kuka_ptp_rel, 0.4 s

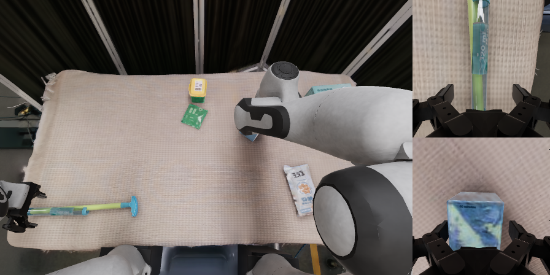R joints 4 18 3 -132 -2 150 -3, 525 -188 69, 0 0 -100, -55 -83 0, 85. L joints 21 0 39 -160 9 150 92, 161 552 58, -15 -9 -99, -98 -8 15, 85. Camera 150 -5 853, 37 1 -93, 6 -100 1

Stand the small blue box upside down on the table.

R: PTP_REL {A1 -0.09, A2 -0.09, A3 0.15, A4 -0.01, A5 -0.10, A6 -0.07, A7 0.14}
R: GRIP(84.9)
L: PTP_REL {A1 -4.85, A2 0.33, A3 0.44, A4 5.08, A5 -12.69, A6 -14.30, A7 5.72}
